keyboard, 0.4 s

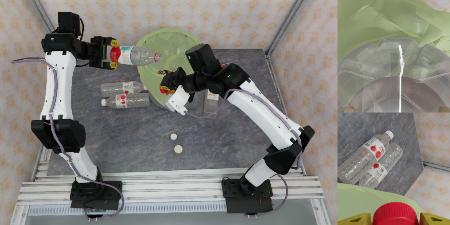R 0 621 426, -73 64 23, -60 -76 24, 30. L -177 612 571, 61 63 47, 8 -64 76, 53. Camera 947, 2 88 48, 100 -2 0

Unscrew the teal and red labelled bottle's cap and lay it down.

R> a9 f98 s29 k9 e2 l18 x30 L> d69 r38 w69 i22 e8 j15 x40
